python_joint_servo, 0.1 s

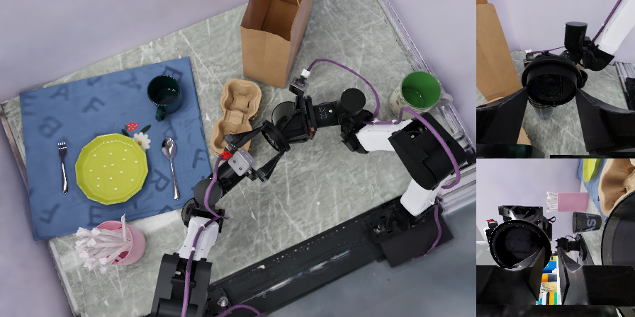R joints 12 105 34 70 -62 91, 303 -68 175, 27 96 0, -1 0 -100, 22. L joints -35 97 38 71 38 -8, 292 -35 221, 28 -95 17, -96 -28 1, 73. Camera 66 139 1309, 20 -8 -98, -42 -91 -1
right.servo_j([0.209, 1.839, 0.602, 1.219, -1.087, 1.581])
right.gripper.move(0.022)
left.servo_j([-0.616, 1.697, 0.656, 1.243, 0.657, -0.140])
left.gripper.move(0.073)

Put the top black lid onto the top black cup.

right.servo_j([0.199, 1.832, 0.604, 1.200, -1.098, 1.568])
left.servo_j([-0.612, 1.684, 0.647, 1.232, 0.661, -0.138])
left.gripper.move(0.070)
